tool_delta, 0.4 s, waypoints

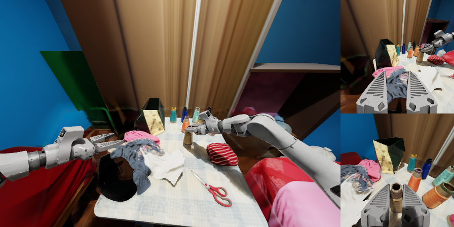R 132 477 520, -55 60 58, 73 1 68, 46. L -293 399 353, 49 46 74, 83 0 -55, 76. Base. Camera 658, 0 56 83, 100 0 0

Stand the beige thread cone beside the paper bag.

R586514607494501504493 L500500500500500500501 B500500500
